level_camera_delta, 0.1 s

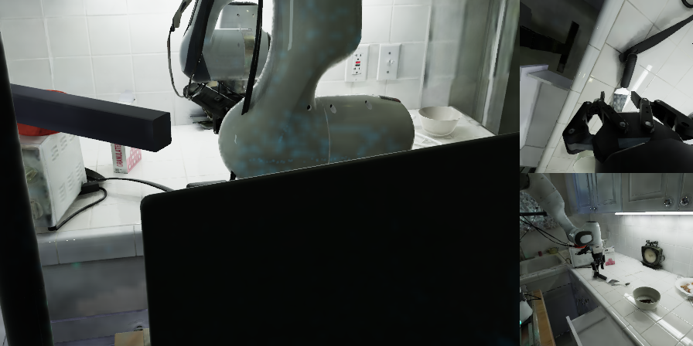R -57 543 1234, -6 100 7, -64 -9 77, 60. Camera 648, 0 43 90, 100 0 0

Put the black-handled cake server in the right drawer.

R481510513494509496501
